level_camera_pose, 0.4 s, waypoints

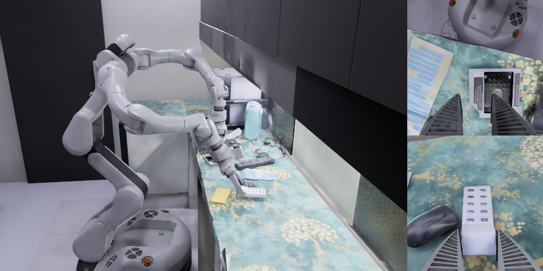R 179 811 1489, 50 87 -5, -10 0 -100, 64. L 80 774 1860, 0 100 0, -35 0 94, 55. Camera 854, 0 34 94, 100 0 0
R545703622550587495490500400064 L520693715500600500465500594055

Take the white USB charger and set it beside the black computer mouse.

R545706622550586495490500401047 L520694716499600500465499594056
